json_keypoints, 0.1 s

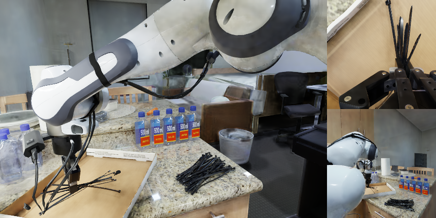R 598 448 60, -5 1 -100, 99 16 -5, 8. Camera 11 435 422, 87 -43 -24, -45 -89 -2
{"arm": {"points": [604.3, 445.7, 180.0, 584.4, 445.3, 60.8, 611.5, 449.8, 59.5]}}

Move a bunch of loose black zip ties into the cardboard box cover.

{"arm": {"points": [608.8, 453.6, 160.9, 598.2, 451.8, 41.0, 618.0, 454.6, 40.9]}}
